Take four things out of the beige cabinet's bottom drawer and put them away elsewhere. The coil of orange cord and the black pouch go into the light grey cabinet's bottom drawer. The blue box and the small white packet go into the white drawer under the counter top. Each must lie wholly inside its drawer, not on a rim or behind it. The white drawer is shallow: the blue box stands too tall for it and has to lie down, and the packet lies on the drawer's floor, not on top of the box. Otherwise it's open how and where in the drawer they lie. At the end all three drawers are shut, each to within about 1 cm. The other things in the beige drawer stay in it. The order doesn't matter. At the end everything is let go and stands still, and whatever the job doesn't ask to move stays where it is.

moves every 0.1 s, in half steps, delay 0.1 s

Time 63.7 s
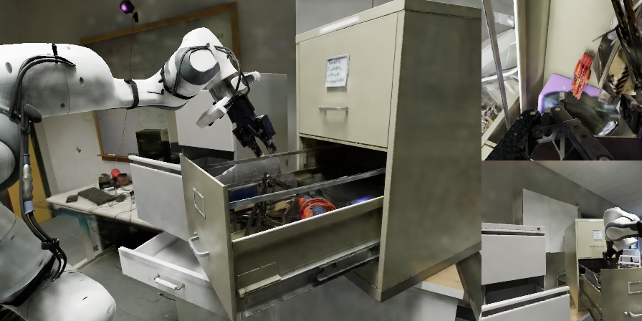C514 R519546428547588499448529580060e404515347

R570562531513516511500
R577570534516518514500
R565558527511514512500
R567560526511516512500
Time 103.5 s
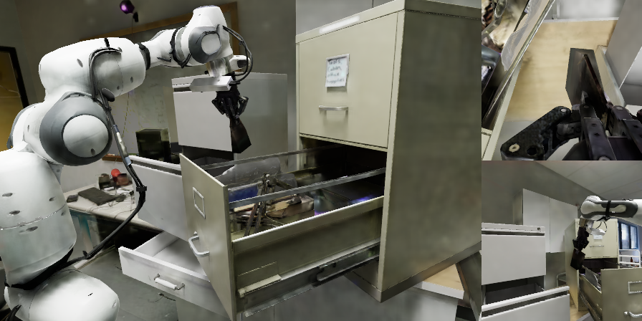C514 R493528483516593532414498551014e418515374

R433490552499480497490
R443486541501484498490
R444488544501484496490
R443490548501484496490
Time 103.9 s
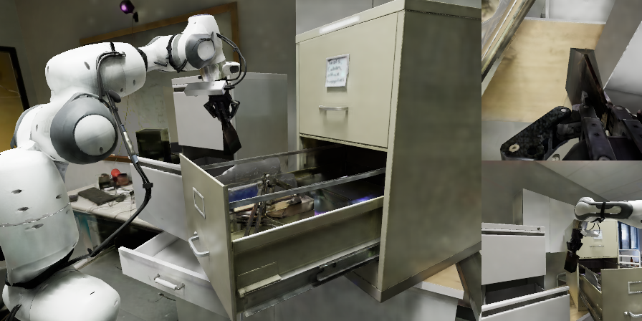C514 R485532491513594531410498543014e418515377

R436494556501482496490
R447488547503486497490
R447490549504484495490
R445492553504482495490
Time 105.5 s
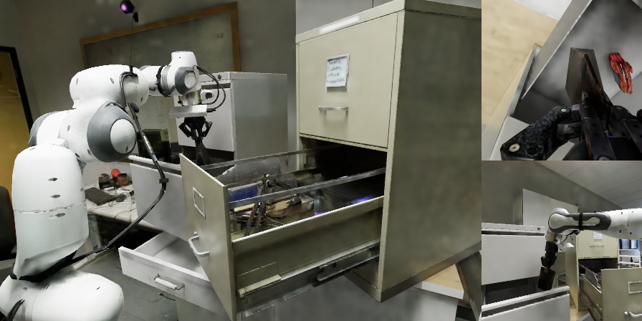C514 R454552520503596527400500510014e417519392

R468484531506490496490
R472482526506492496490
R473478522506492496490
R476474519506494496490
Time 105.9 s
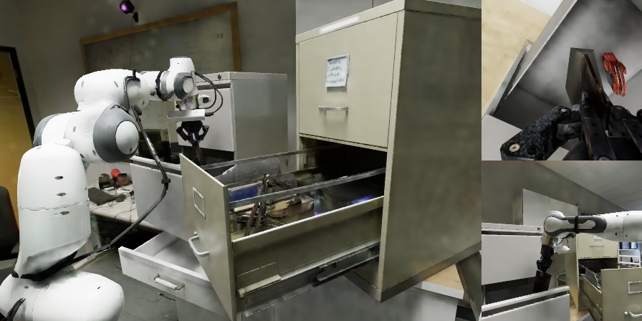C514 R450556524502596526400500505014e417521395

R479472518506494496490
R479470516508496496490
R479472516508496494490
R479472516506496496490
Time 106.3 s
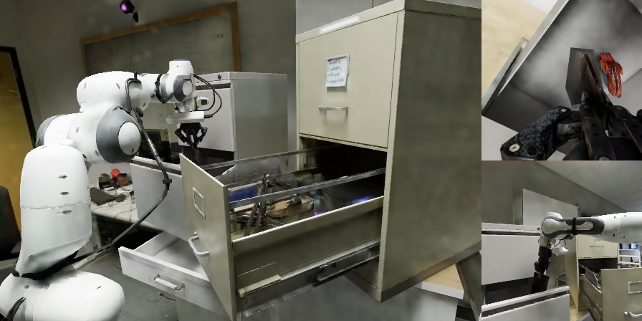C514 R448557526501597526400500503014e417521396

R481470512506496496490
R487466508506498496490
R490464505506500496490
R492462504508500496490
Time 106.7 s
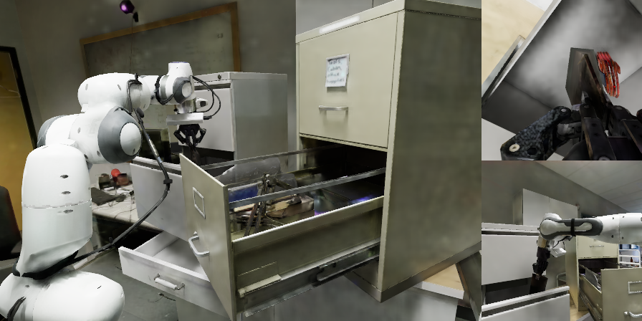C514 R447558527501597526400500502014e417522397

R493460502508500496490
R493460502508500496490
R492466499506500496490
R492476497
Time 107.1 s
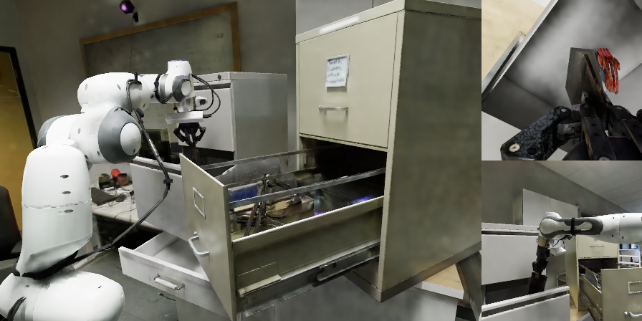C514 R446555528501596528400501501014e417522397

R496486494
R500496494
R505502493
R504506495
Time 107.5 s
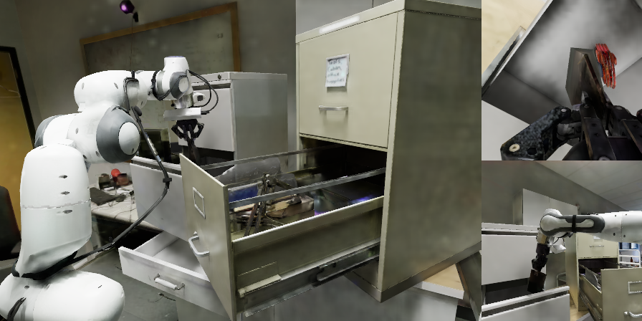C514 R446553528502596530400502500014e417521397

R502506494
R501506496
R499506496
R499504496
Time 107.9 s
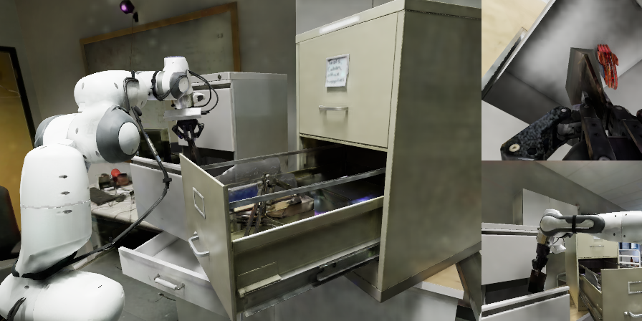C514 R446553528503596529400502501014e416521396

hold
hold
hold
hold
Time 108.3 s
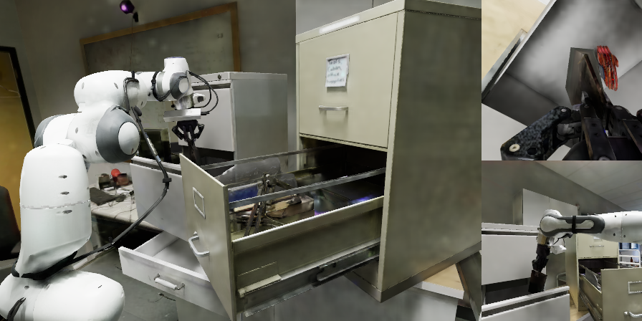C514 R446554527503596529400502502013e416521396

hold
hold
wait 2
R504530508497500501490
R506558513493500502490
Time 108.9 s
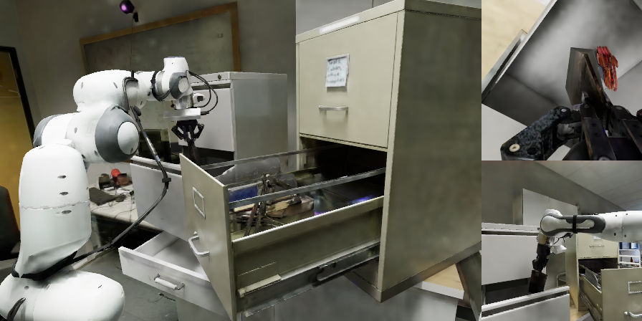C514 R446554527502596528400502502013e416521396

R508584518490500503490
R510572520493500502490
R510576525493500502490
R512580526491500501490
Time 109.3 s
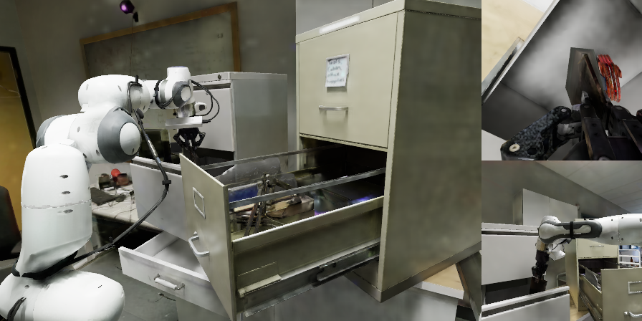C514 R446565528501597524400501502013e417522398

R512588526490500503490
R511568523493500502490
R513572524493500502490
R513576524493500502490
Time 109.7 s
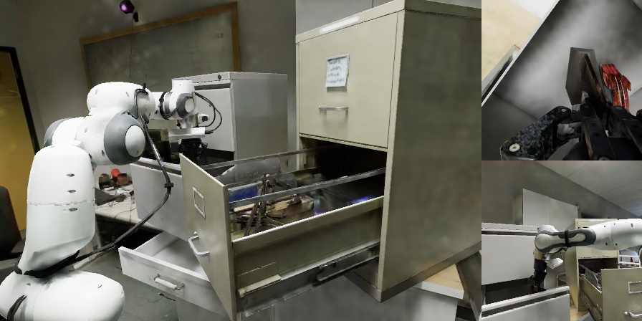C514 R447576530501598519400500502013e418524402

R513588524493500502490
R512570521
R508576518
R507576515
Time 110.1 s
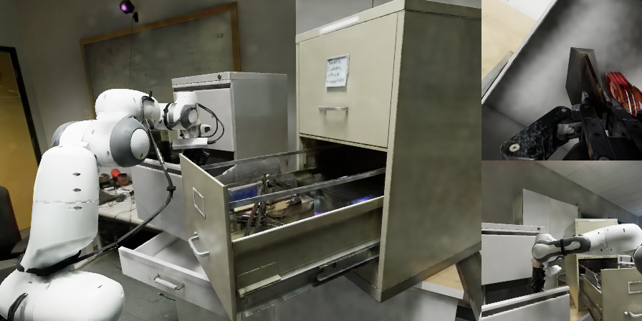C514 R448588532500599516400500502013e419526405

R504576512
R503574510
R503564510
R503554510
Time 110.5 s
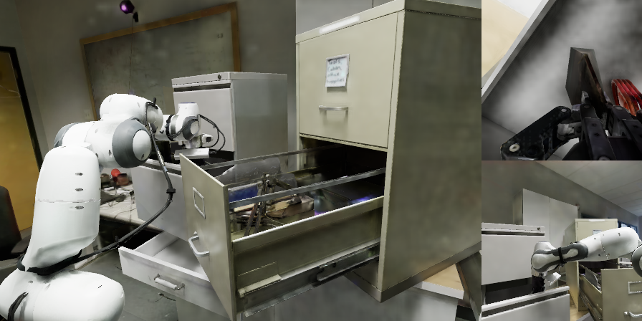C514 R448599533500599516400500502013e419527406

R502536507
R502530507
R501524509
R503524510
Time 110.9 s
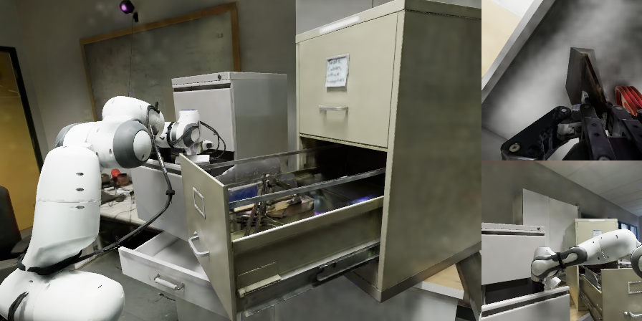C514 R448604533500599516400500502013e419527406

R503518510
R503520510
R502520511
R502522511
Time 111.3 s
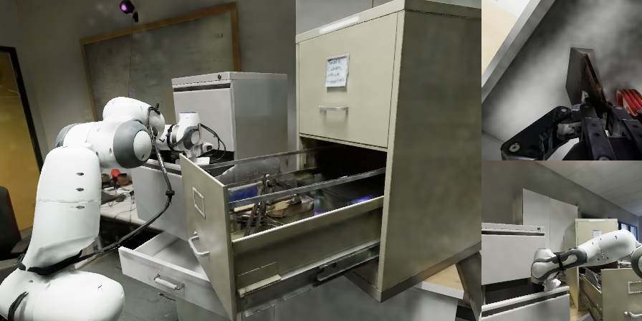C514 R448606533500599516400500502013e419527406

R502524511
R502518511499498502529
R502512511499498502529
R502508511499498502529
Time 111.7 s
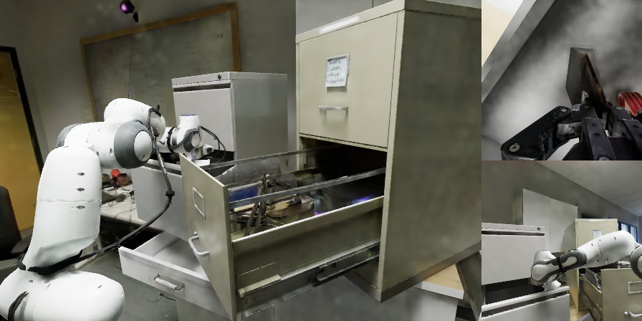C514 R448608533500599516400500502022e419527407

R502506511499498502519
R502506511499498502510
R502506511
R502506511
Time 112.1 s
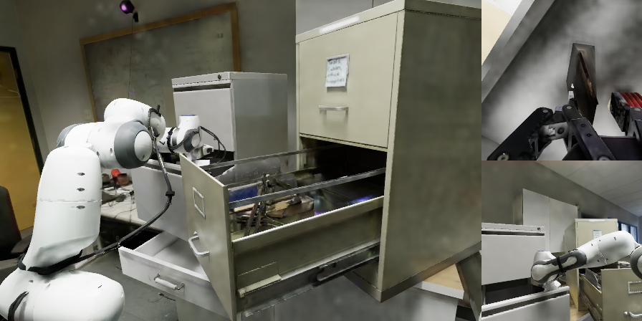C514 R448608533500599516400500502042e420528407

R503506510
R502504507
R501502503
hold
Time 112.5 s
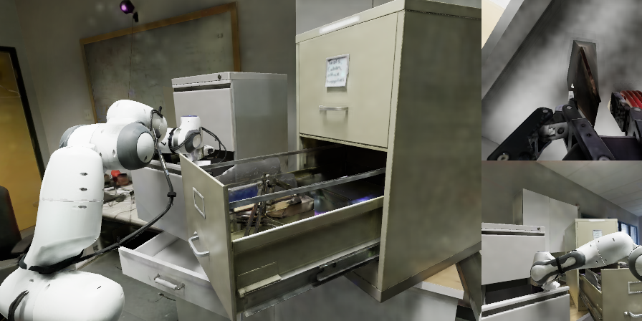C514 R448609534499599516400499502042e420528408

R499498497
R498496495
R498498495
R498498495
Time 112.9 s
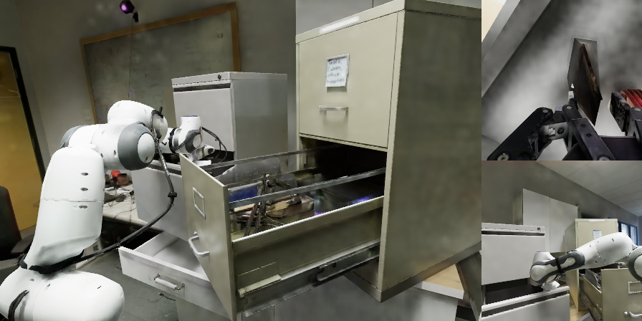C514 R448609535499599516400499501042e420529409

R499500496
R499500496
hold
hold
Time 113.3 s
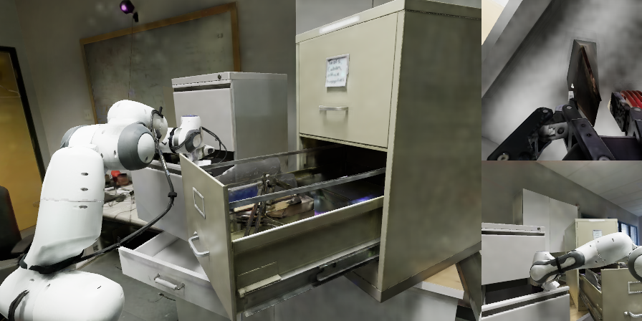C514 R448609534499599515400499501042e420529408

hold
R501450496
R502402494
R503358491
R502334488504500499500
R498330482510500497500
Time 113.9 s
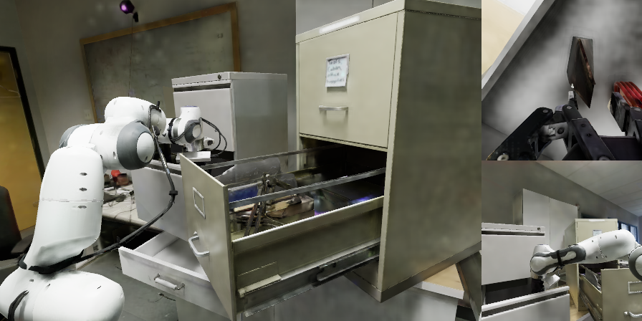C514 R449593533499599515400499501042e420527406

R493336478514500496500
R486344474517502495500
R481348470517502495500
R455368460518514492483
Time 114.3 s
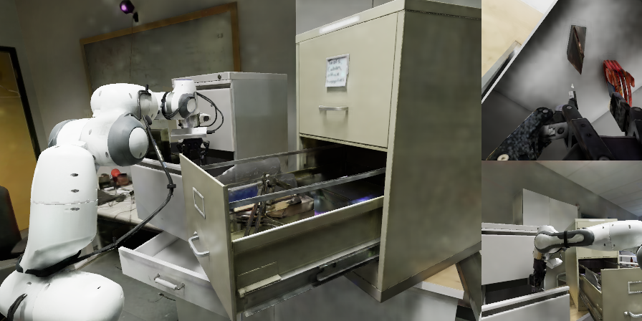C514 R447568531501597523400501501042e418523400

R430386452519524488483
R412430448517532487468
R401470444515536486479
R402498446515538486483
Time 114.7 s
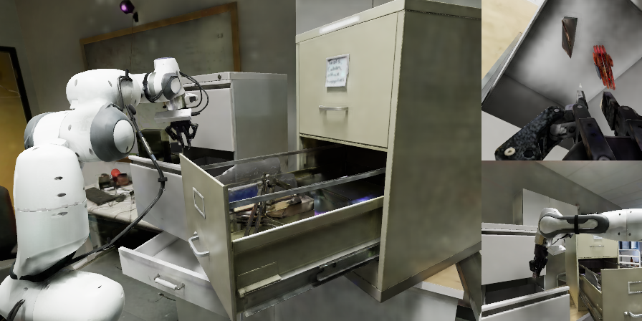C514 R437552525509595530401506512018e413519390

R434514459512528489489
R439518457513526492492
R442516454515528493493
R433514449518530492493
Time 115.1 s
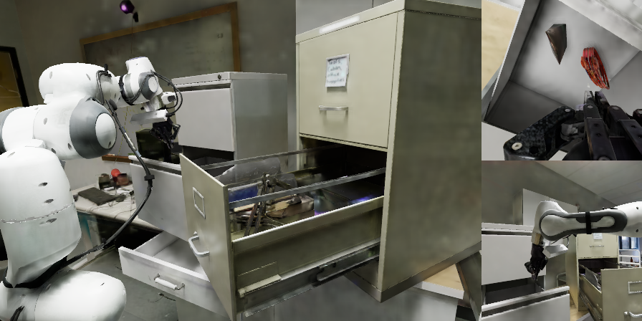C514 R426553519518593532404510525000e408515381

R440510455515524493500
R435512449517524493500
R434514447519526494500
R429518443522528493499
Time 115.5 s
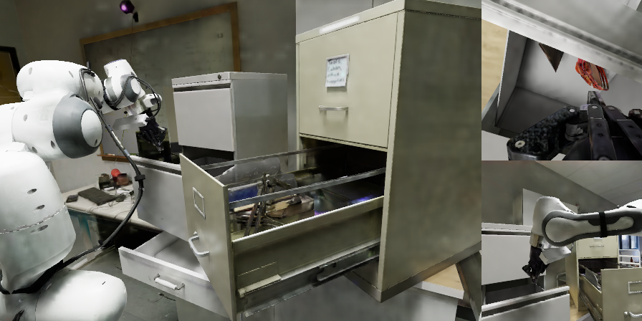C514 R416553513525591534408512536001e405514372

R441516451519522494499
R445534457523522495499
R452552462527524495499
R453568464529528496499
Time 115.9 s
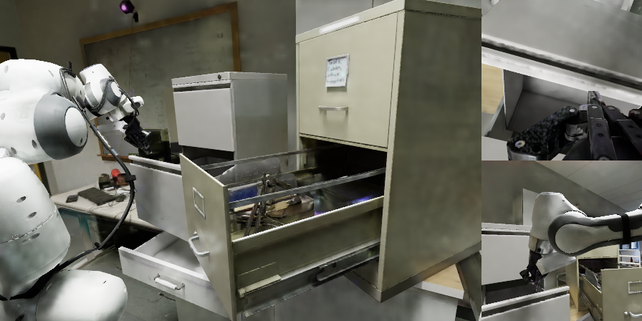C514 R406556507532587538413511547001e402513364

R459586471531526496499
R471596479530524498499
R484590486528518499499
R496584492525516501499
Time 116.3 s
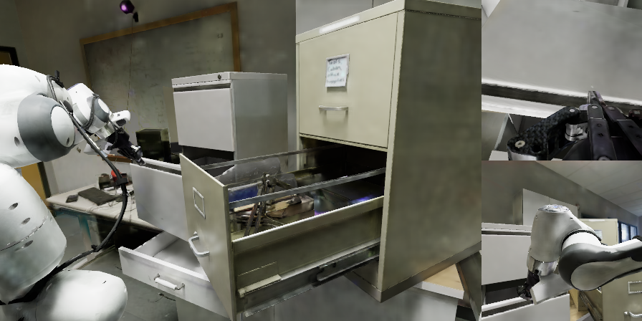C514 R400569505539581544419507558001e400513360

R503576497523514500499
R513550507519510500499
R516530514515506501499
R520510522510502501499
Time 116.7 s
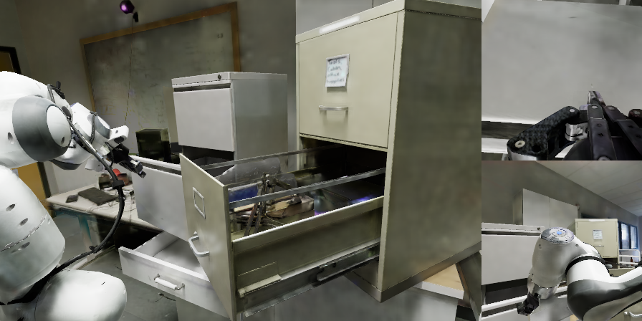C514 R402578505542578547422504563001e400514359

R522504529509500503499
R520504535508500503499
R519506541505500504499
R520504545505498504499
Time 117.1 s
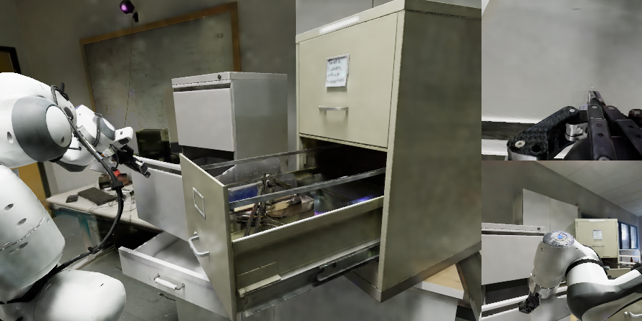C514 R406578508543577548423503564001e400513360

R519504547505498504499
R527502556506498502499
R536502566509496499499
R553502585510496497499
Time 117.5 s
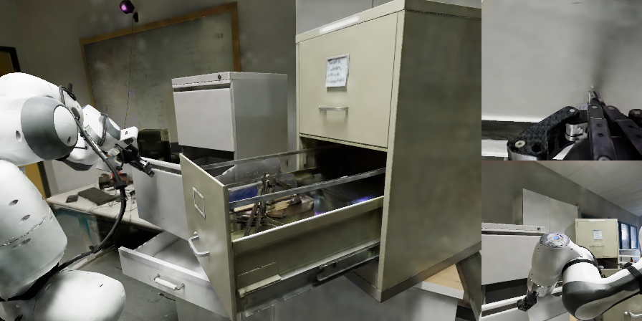C514 R408578511543577548423503564001e401513365

R564502599512496496499
R563500597511498498499
R566500602513498498499
R568500603513500498499
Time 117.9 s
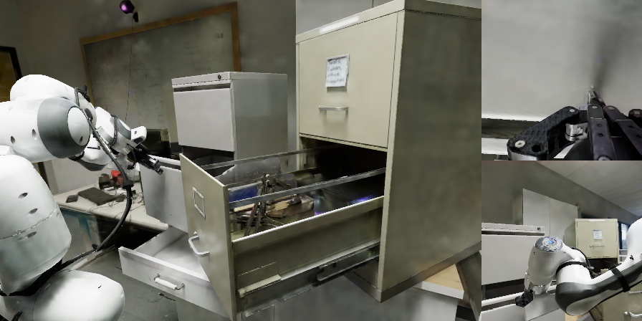C514 R416578521545574550423504563001e403514372

R563500599513500498499
R564500599513500498499
R568500603516500497499
R563498599515500499499
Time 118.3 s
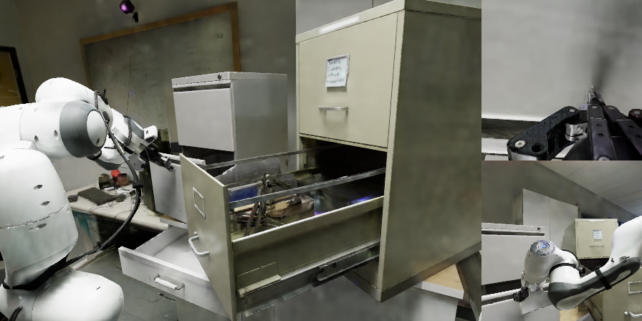C514 R425578531547571553423504564001e407515381

R564498601516498497499
R568498603514498496499
R563498599514498496499
R564498601514498496499
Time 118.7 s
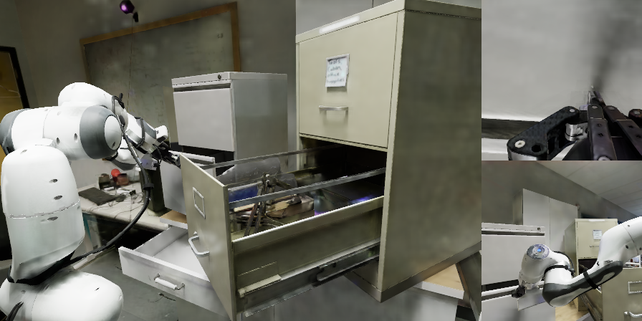C514 R433578541549568555423504564001e410518389

R567498604516498497499
R559496595515498499499
R557496590513498498499
R549496583513498498499
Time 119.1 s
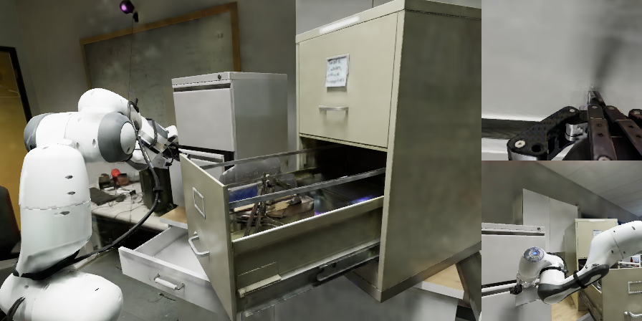C514 R441579551550565557423503564001e414521397

R537496568511498498499
R530496559511498500499
R525496554508498501499
R522496550508496501499
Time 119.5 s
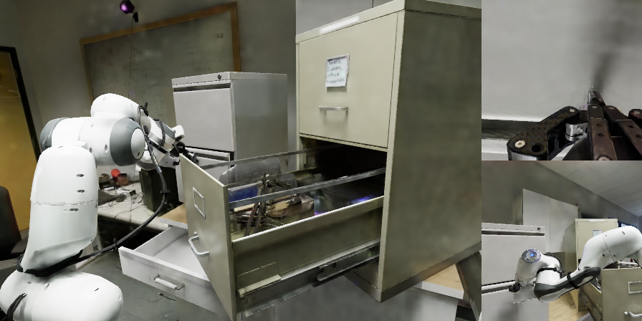C514 R446579557551563558424502565001e416525403

R521496548506496500499
R517496542506496500499
R514496539504494499499
R514496539504494499499
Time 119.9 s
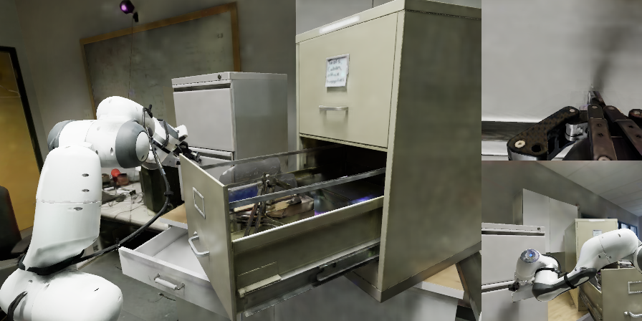C514 R449579560551563558424501565001e418526406

R511496536504494499499
R511496536504494499499
R511496536504494499499
R509496533504494499499
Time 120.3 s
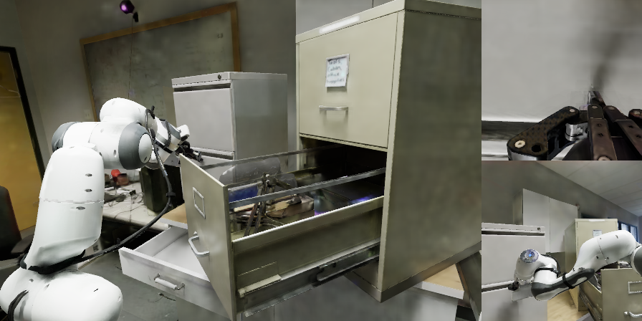C514 R450579562551563558424501565001e418528407

R506496530504494499499
R503496527504494499499
R502496524504494499499
R501496522504494499499
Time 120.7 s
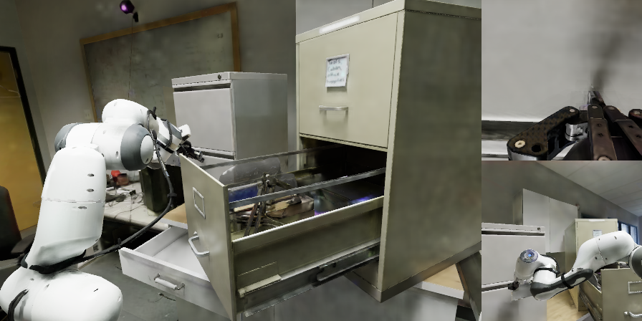C514 R451579563551563559424502565001e419528408

R501496522504494499499
R501496522504496499499
R501496522504496499499
R501496522504496499499
R501496522504496499499
R501496522504496499499
R501496522504496499499
R501496522504496499499
R501496522504496499499
R482492498504496499499
R462486476504496499499
R454484462504496499499
R456476431501502503514
